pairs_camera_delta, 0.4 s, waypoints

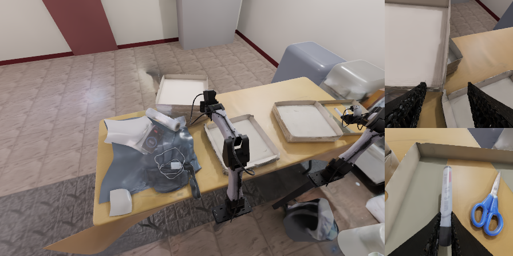R 1144 -81 1216, -4 -23 97, 99 -10 2, 15. L 103 -143 1022, 3 -24 97, 100 0 -4, 64. Camera 950, 0 -62 -78

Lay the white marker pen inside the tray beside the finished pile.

R: position x=-8 y=+17 z=+25 rotation rx=-0.9 ry=-2.4 rz=+1.9 grip=-15 | L: position x=-6 y=-29 z=-5 rotation rx=+6.3 ry=+0.5 rz=+2.4 grip=-1
